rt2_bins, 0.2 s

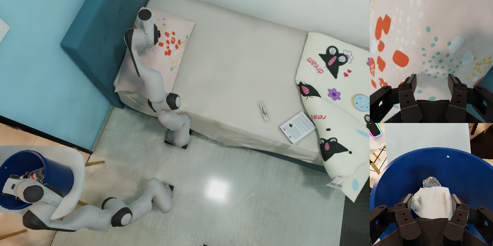R -651 -389 551, -68 -8 -73, -10 100 -2, 60. L -354 680 481, -14 23 -96, -87 -50 0, 51. Camera 151 -154 1742, -9 27 -96, 95 31 0

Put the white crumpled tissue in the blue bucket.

0 116 132 110 129 124 128 195 128 128 128 128 128 128 102
